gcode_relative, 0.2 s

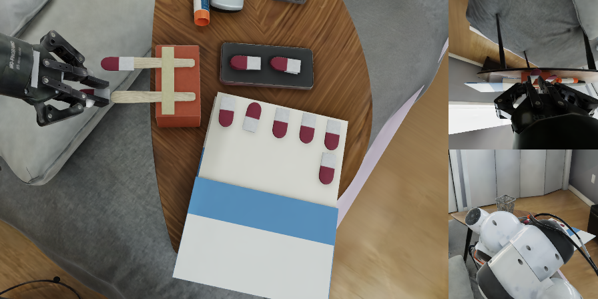R 527 -282 50, 12 -66 -74, 99 16 1, 25. Camera 299 -480 629, 27 0 -96, 10 -99 3

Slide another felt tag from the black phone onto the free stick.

G91 G1 X-0.8 Y-1.2 Z-1.9 A0.2 B0.0 C0.0 S0.0
